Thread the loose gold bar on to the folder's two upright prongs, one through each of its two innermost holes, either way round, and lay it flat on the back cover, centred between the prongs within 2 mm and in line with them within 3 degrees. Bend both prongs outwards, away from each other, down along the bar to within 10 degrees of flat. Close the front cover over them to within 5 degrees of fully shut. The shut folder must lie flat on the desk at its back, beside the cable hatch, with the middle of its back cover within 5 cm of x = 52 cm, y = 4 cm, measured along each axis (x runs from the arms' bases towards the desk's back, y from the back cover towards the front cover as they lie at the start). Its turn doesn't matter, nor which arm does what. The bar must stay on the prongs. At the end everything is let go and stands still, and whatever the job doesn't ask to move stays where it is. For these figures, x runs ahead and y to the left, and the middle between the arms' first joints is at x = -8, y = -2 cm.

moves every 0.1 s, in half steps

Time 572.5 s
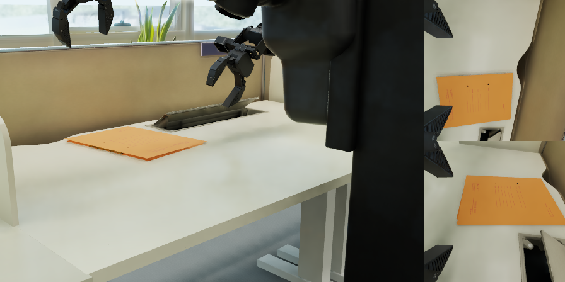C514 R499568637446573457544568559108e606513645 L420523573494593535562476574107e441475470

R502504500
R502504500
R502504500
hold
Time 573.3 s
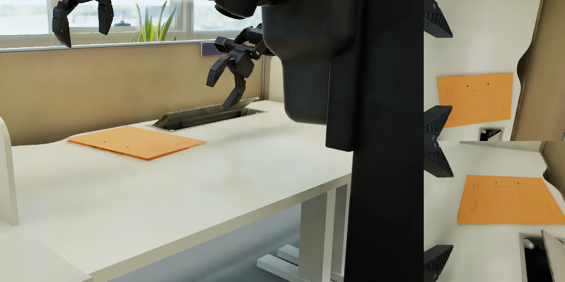C514 R499569637447573457544567559108e605513645 L420523573494593535562476574107e441475470

hold
hold
hold
hold
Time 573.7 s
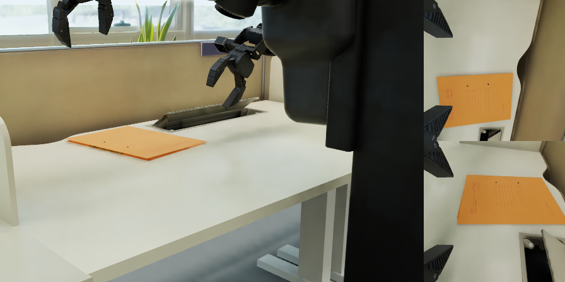C514 R499569637447573457544567559108e605513645 L420523573494593535562476574107e441475470

done
